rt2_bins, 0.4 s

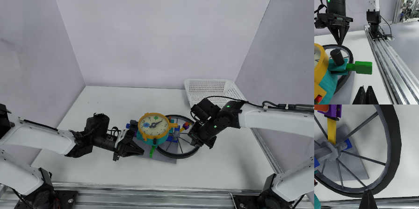R 208 -150 115, 17 30 -94, -49 -80 -34, 0. L 137 68 149, -14 -96 -26, -98 17 -7, 0. Camera -174 11 666, 75 0 -66, 2 -100 2

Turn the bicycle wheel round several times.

0 128 127 129 128 128 128 255 128 128 128 128 128 128 255
